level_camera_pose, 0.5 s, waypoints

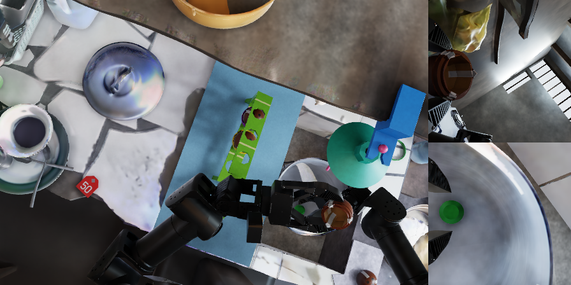R 475 1319 -49, -28 95 -17, -51 0 86, 48. L 358 804 -33, 96 -23 -13, 2 54 -84, 60. Camera 1380, 12 98 13, 99 -12 0
R619830238472595483449500586048 L589701242596477487502554416060

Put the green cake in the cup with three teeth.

R616838236472595483449500586047 L589701242596477487502554416019
